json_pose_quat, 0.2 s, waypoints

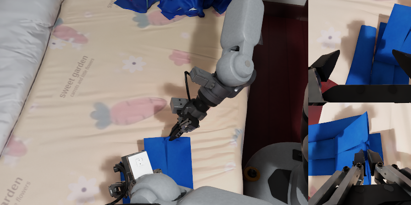R 435 205 133, 44 42 -79, 44 -87 -22, 9. L 485 387 159, 40 -46 -80, -75 -66 1, 97. Camera 275 777 1005, 23 -60 -76, -93 -36 0
{"right": {"position": [0.435, 0.205, 0.133], "rotation": [0.174, -0.928, -0.187, -0.273], "gripper": 0.009}, "left": {"position": [0.485, 0.387, 0.159], "rotation": [0.135, 0.865, -0.386, 0.289], "gripper": 0.097}}

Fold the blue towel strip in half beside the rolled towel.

{"right": {"position": [0.434, 0.213, 0.105], "rotation": [0.180, -0.928, -0.181, -0.272], "gripper": 0.000}, "left": {"position": [0.490, 0.386, 0.164], "rotation": [0.133, 0.863, -0.388, 0.296], "gripper": 0.098}}
